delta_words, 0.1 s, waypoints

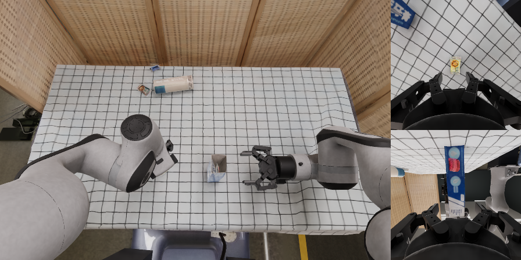R 166 704 140, -100 0 -1, 1 -1 -100, 85. L -130 768 183, -1 100 1, -81 0 -59, 56. Camera 857, 1 93 36, 100 -1 0

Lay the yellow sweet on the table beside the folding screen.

R left 1 tipleft 1 L left 2 up 15 near 8 tipnear 1 cw 1 close 1
